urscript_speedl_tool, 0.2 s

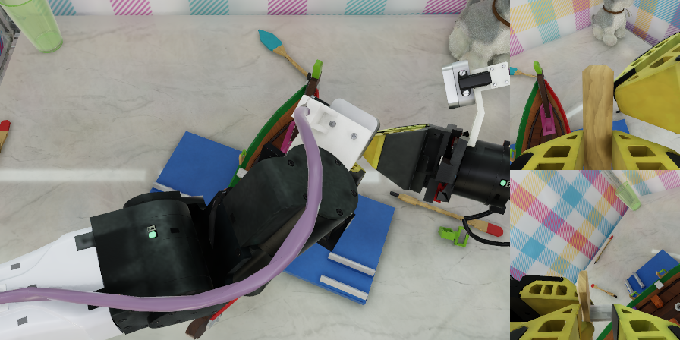R 113 398 237, -88 19 43, 43 70 57, 19. L 75 411 224, 52 47 71, 81 1 -59, 17. Camera 714, -2 89 46, 100 2 0

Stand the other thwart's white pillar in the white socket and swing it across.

speedl(in_tool([0.006, 0.002, -0.019, -0.03, 0.03, 0.02]), a=5) # right
rq_move(200) # right
speedl(in_tool([-0.001, 0.000, 0.002, 0.00, 0.00, 0.00]), a=5) # left
rq_move(255) # left
